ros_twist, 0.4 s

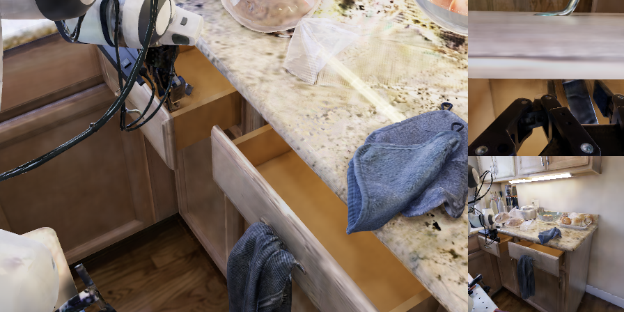R 436 506 -137, 8 1 -100, -10 99 0, 44. Camera 114 -431 755, 30 60 -74, 89 -45 0

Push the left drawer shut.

twist: {linear: {x: -0.001, y: 0.000, z: 0.001}, angular: {x: 0.00, y: 0.00, z: 0.00}}
gripper: {position: 0.044}
